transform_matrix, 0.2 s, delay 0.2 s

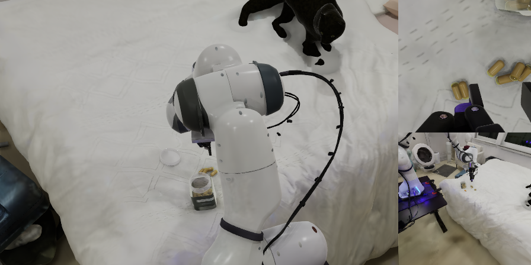R 595 -193 141, 1 -13 -99, 41 91 -11, 37. Camera -607 420 1454, 67 -31 -68, -42 -91 0
matrix: -0.913 0.408 0.014 0.595 0.403 0.906 -0.131 -0.193 -0.066 -0.114 -0.991 0.141; gripper: 0.037

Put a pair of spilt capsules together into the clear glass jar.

matrix: -0.971 0.237 0.013 0.641 0.236 0.971 -0.038 -0.241 -0.021 -0.033 -0.999 0.108
